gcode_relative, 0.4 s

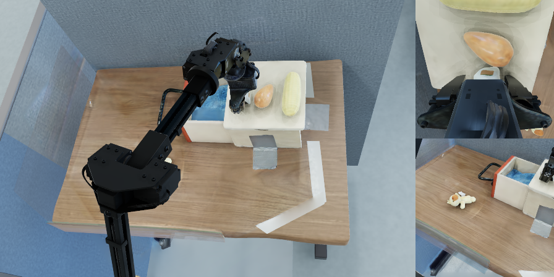R 417 -107 122, 15 2 -99, -99 -4 -15, 52. Camera 12 -250 767, 42 26 -87, 15 -97 -21

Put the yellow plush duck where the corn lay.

G91 G1 X-2.6 Y1.6 Z29.5 A0.0 B-0.9 C0.3 S53.4
